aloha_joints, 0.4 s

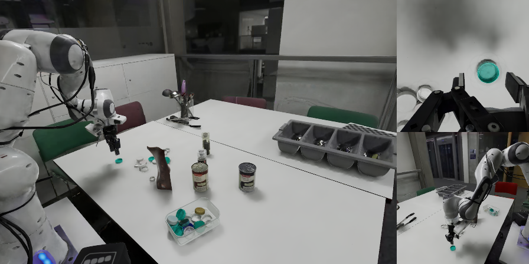R joints 17 29 23 -118 -16 143 54, 446 377 81, -3 -1 -100, 4 100 -1, 57. Camera 30 -659 636, 66 63 -42, 67 -74 -6
[0.300, 0.512, 0.398, -2.055, -0.284, 2.494, 0.937, 0.65]

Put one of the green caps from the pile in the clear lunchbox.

[0.347, 0.567, 0.364, -1.997, -0.325, 2.511, 0.984, 0.63]
